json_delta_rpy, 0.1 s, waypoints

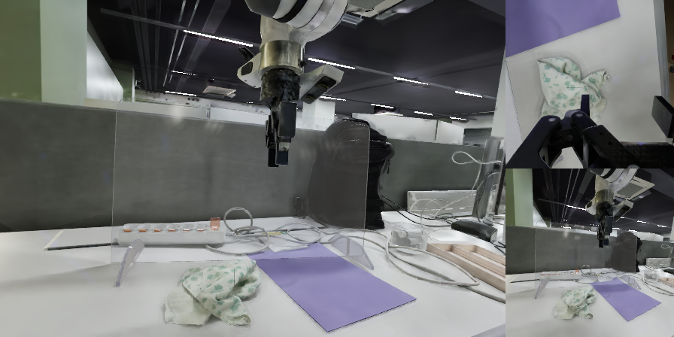R 454 81 281, -16 4 -99, -95 26 16, 65. Camera 37 311 311, 91 -40 -9, -39 -92 7

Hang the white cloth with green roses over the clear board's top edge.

{"arm": {"position": {"x": 2.5, "y": 31.5, "z": -30.0}, "rotation": {"roll": -0.8, "pitch": -3.0, "yaw": 20.6}, "grip": 0.69}}
